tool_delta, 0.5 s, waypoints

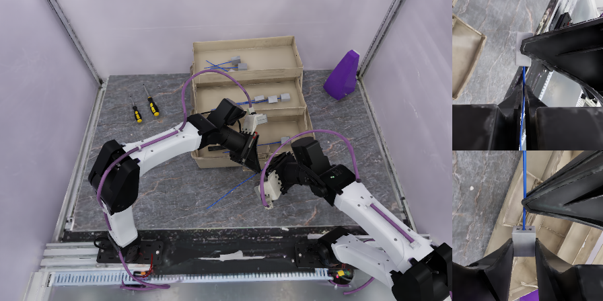R 121 777 396, -62 69 38, -42 -70 58, 25. L 78 773 389, 79 59 -15, 42 -71 -57, 1. Camera 943, -2 86 50, 100 2 0

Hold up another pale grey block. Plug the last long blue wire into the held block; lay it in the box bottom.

R505503492499502500528 L504501500500502501499
